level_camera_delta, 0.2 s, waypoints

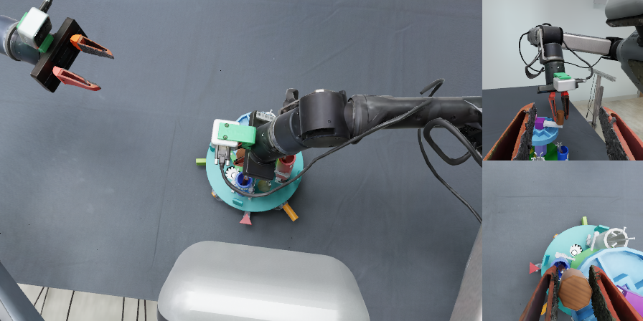R 2 743 212, -49 87 5, 12 1 99, 21. L -212 604 305, 90 -13 -40, -41 -1 -91, 46. Camera 1027, 0 96 26, 100 0 0

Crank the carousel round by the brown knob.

R488501511501499501490 L500500500500500500501
